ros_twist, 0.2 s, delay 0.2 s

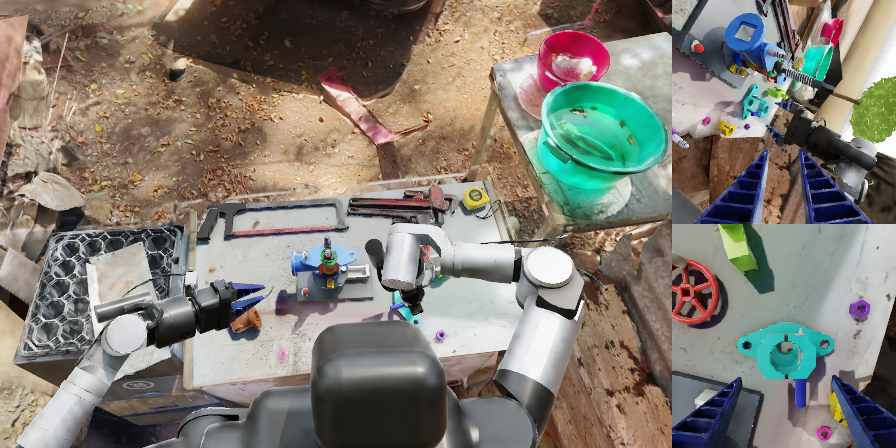R 344 -172 122, 6 -24 -97, -97 -26 1, 83. L 315 181 285, 42 -79 -45, 48 -23 85, 30. Camera 18 17 1204, 44 -1 -90, -6 -100 -2

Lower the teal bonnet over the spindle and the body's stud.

right_twist: {linear: {x: 0.001, y: -0.002, z: -0.008}, angular: {x: -0.03, y: -0.04, z: -0.03}}
right_gripper: {position: 0.083}
left_twist: {linear: {x: 0.000, y: 0.000, z: 0.000}, angular: {x: 0.00, y: 0.00, z: 0.00}}
left_gripper: {position: 0.031}
